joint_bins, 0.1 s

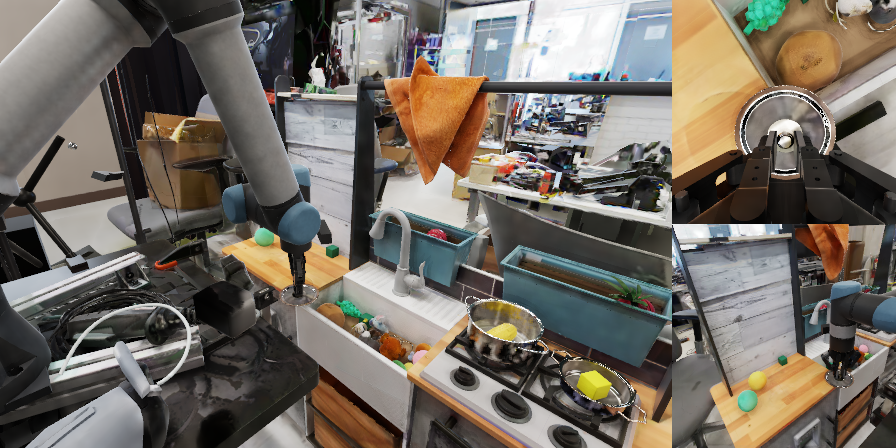R joints -182 -44 114 -160 -90 28, 542 119 29, 0 0 -100, -50 -87 0, 15. Camera 108 -489 504, 63 68 -38, 73 -68 0

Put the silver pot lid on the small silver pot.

128 126 129 129 128 128 1
